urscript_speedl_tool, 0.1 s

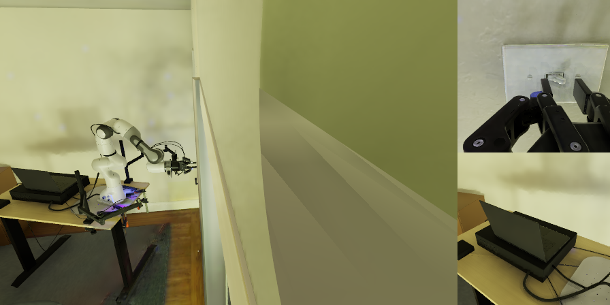R -251 837 1634, 100 -1 7, -1 -100 0, 28. Camera 1154, 0 41 91, 100 0 0

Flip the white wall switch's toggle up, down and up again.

speedl(in_tool([0.002, -0.004, -0.011, 0.00, 0.00, 0.00]), a=5)
rq_move(169)
